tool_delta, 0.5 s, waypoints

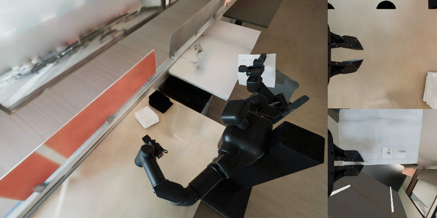R 799 750 1043, 63 5 78, -33 -89 32, 9. L -44 1122 356, 0 100 1, 77 -1 63, 32. Camera 1268, 0 82 57, 100 0 0

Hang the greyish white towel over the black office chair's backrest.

R382438562524467502491 L500500500500500500501
